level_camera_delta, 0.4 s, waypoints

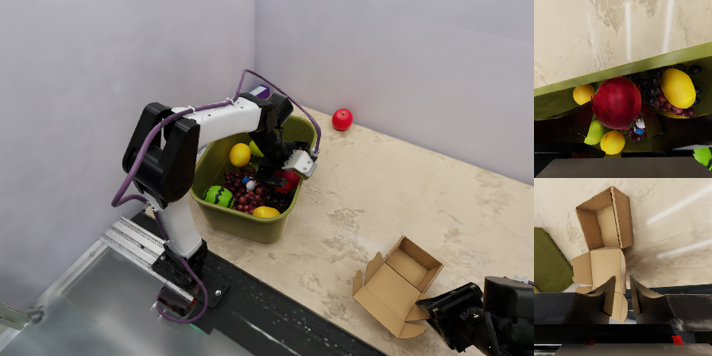R 338 636 162, 9 81 59, 49 48 -73, 30. L 48 624 510, 49 87 -10, -52 20 -83, 83. Camera 741, 1 78 63, 100 -1 0

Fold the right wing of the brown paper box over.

R498503502501499500473 L502503500501499502501
